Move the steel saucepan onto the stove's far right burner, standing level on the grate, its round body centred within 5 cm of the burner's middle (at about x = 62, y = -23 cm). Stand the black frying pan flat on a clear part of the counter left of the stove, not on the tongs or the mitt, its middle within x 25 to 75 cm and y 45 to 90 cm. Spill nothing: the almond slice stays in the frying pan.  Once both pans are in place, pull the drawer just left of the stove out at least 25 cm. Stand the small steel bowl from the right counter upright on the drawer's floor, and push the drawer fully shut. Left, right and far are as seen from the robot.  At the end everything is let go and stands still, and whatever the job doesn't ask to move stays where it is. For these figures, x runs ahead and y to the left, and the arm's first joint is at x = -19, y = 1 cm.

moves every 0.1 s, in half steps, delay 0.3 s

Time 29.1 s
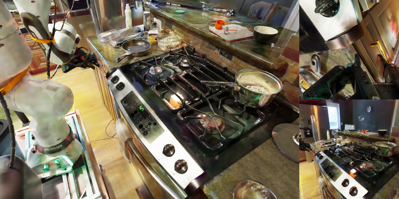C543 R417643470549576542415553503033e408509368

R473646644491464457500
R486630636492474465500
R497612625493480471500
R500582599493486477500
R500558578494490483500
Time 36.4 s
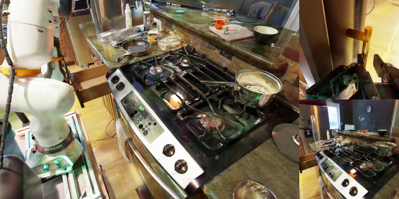C543 R361685471517584551424544453024e406534409

R497502492
R506502495
R510502499
R512502499
R512502499
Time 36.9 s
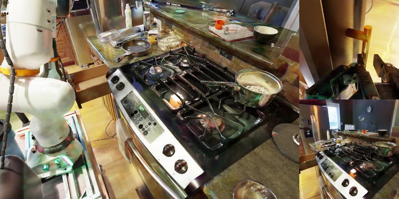C543 R358685469517584551423544454024e404534409

R512502499
R512500499
R510500499
R510498501
R506496501
R504494504
R502494504
R500492504
R498492504
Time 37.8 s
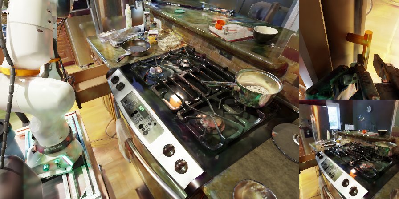C543 R359686469517585551423544454024e405534409

R498492504
R498492504
R498492504
R498494504
R498496502
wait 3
